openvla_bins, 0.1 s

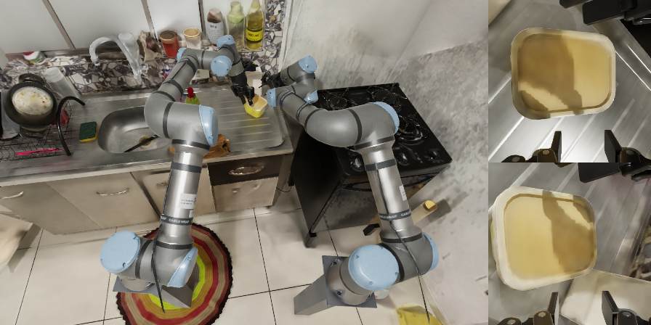R 100 -375 1372, -57 13 81, -55 -80 -25, 44. L 16 -300 1314, 31 67 67, 72 30 -63, 43. Camera 1159, 1 -56 -83

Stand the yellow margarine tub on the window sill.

128 128 128 128 128 128 244 128 128 128 128 128 128 243
